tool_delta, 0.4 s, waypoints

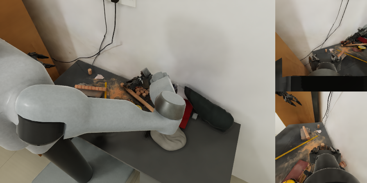R -76 860 735, -65 62 45, 57 0 82, 35. L -500 692 760, 61 60 53, 65 2 -76, 89. Camera 898, 0 79 62, 100 0 0

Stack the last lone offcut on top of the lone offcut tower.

R500497532500500500501
